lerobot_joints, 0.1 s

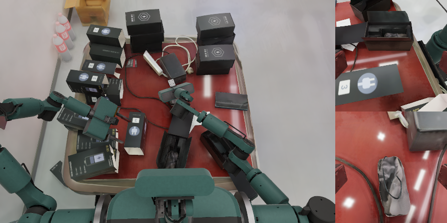R joints 161 -114 31 37 20 -60 -141, 639 -7 102, 61 23 -76, 35 -94 -1, 86. L joints -60 67 90 -114 -32 -57 -40, 359 186 247, -20 -74 -64, -96 27 0, 86. Camera -38 11 1183, 46 0 -89, -2 -100 -1
{"right_j1.pos": 160.6, "right_j2.pos": -114.4, "right_j3.pos": 30.8, "right_j4.pos": 37.0, "right_j5.pos": 19.6, "right_j6.pos": -60.2, "right_j7.pos": -141.0, "right_grip.pos": 100, "left_j1.pos": -60.3, "left_j2.pos": 67.5, "left_j3.pos": 90.5, "left_j4.pos": -114.2, "left_j5.pos": -31.9, "left_j6.pos": -57.1, "left_j7.pos": -40.0, "left_grip.pos": 99}

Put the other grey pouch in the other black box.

{"right_j1.pos": 160.6, "right_j2.pos": -114.4, "right_j3.pos": 30.8, "right_j4.pos": 37.0, "right_j5.pos": 19.6, "right_j6.pos": -60.2, "right_j7.pos": -141.0, "right_grip.pos": 97, "left_j1.pos": -60.3, "left_j2.pos": 67.5, "left_j3.pos": 90.5, "left_j4.pos": -114.2, "left_j5.pos": -31.9, "left_j6.pos": -57.1, "left_j7.pos": -40.0, "left_grip.pos": 100}
